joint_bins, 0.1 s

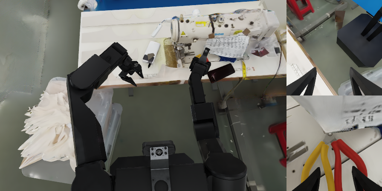R joints -37 7 7 -60 -6 -31 51, 631 -316 14, 64 -35 -69, -48 -88 0, 51. L joints 87 -11 -112 47 -5 -72 62, 494 53 112, -45 -54 -71, -77 64 0, 55. Camera 8 39 1108, 37 -1 -93, -6 -100 -2

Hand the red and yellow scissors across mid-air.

128 128 128 127 128 129 128 27 128 128 128 128 128 128 128 143
